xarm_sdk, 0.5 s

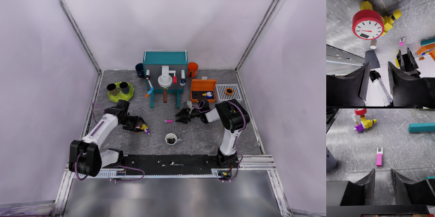R 278 -53 37, -2 99 -17, 100 2 -4, 34. L 188 159 99, 9 -44 -89, 94 -24 22, 36. Camera -171 29 951, 50 1 -87, 0 -100 -1
right.set_servo_cartesian([277.7, -53.1, 37.2, -168.0, -80.1, 79.1])
right.set_gripper_position(347)
left.set_servo_cartesian([187.5, 159.5, 98.7, 166.3, 23.2, 70.0])
left.set_gripper_position(367)

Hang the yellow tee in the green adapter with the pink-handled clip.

right.set_servo_cartesian([274.3, -48.6, 42.6, -168.2, -81.9, 81.6])
right.set_gripper_position(341)
left.set_servo_cartesian([180.1, 164.9, 91.2, 171.1, 22.8, 74.8])
left.set_gripper_position(375)
